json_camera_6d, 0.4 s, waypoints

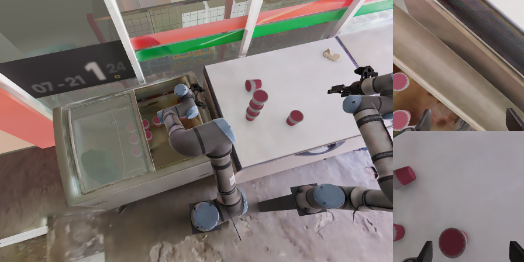R 738 -199 1116, -25 1 97, 96 16 24, 87. L 14 -180 1454, 33 15 93, 82 44 -37, 87. Camera 1839, 0 -38 -92
{"right": {"position": [0.738, -0.199, 1.116], "rotation": [0.156, -0.986, 0.053, 0.956, 0.165, 0.242], "gripper": 0.087}, "left": {"position": [0.014, -0.180, 1.454], "rotation": [0.462, -0.887, -0.017, 0.823, 0.436, -0.365], "gripper": 0.087}}

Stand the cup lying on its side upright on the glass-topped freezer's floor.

{"right": {"position": [0.830, -0.143, 1.006], "rotation": [-0.126, -0.983, -0.131, 0.985, -0.140, 0.099], "gripper": 0.087}, "left": {"position": [0.166, -0.260, 1.410], "rotation": [0.564, -0.623, -0.541, 0.447, 0.782, -0.434], "gripper": 0.088}}
